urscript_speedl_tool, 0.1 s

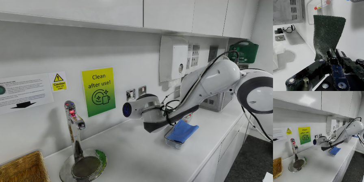R 144 425 818, 57 43 70, -30 90 -30, 7. Camera 552, 0 31 95, 100 1 0

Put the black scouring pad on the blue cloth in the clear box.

speedl(in_tool([-0.001, 0.003, 0.005, 0.00, 0.00, 0.00]), a=5)
rq_move(254)
